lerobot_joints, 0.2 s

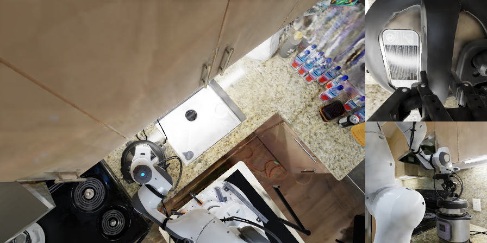R joints 4 -22 9 -138 3 134 12, 488 111 482, 28 0 -96, 0 100 0, 30. Camera 300 -9 1690, 17 -14 -98, -64 -77 0
{"j1.pos": 3.9, "j2.pos": -22.3, "j3.pos": 9.5, "j4.pos": -138.4, "j5.pos": 3.2, "j6.pos": 133.6, "j7.pos": 12.2, "grip.pos": 41}

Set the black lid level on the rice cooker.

{"j1.pos": 3.9, "j2.pos": -21.4, "j3.pos": 9.8, "j4.pos": -140.4, "j5.pos": 3.2, "j6.pos": 136.4, "j7.pos": 12.5, "grip.pos": 0}
